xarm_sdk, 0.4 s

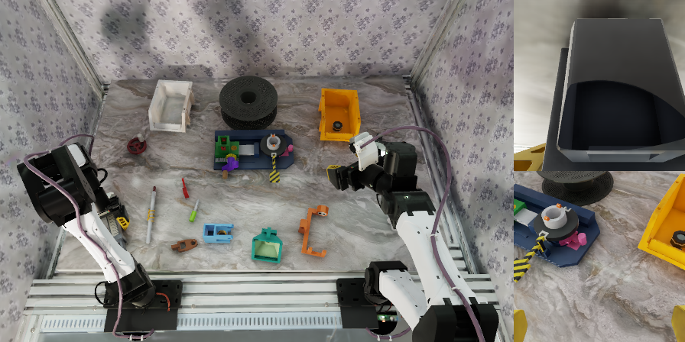R 294 -229 189, 74 42 -53, 49 -87 -1, 80. L 173 412 23, -53 -26 -81, 45 -89 -1, 44. Camera -161 -6 947, 49 1 -87, -1 -100 -1
right.set_servo_cartesian([293.5, -229.4, 188.6, -178.8, -58.2, 28.5])
right.set_gripper_position(731)
left.set_servo_cartesian([172.7, 411.9, 22.9, -179.2, 36.3, 27.2])
left.set_gripper_position(398)

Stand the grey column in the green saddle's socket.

right.set_servo_cartesian([293.5, -229.4, 188.5, -178.6, -58.1, 28.3])
right.set_gripper_position(734)
left.set_servo_cartesian([171.9, 410.8, 17.6, -180.5, 33.5, 26.0])
left.set_gripper_position(261)
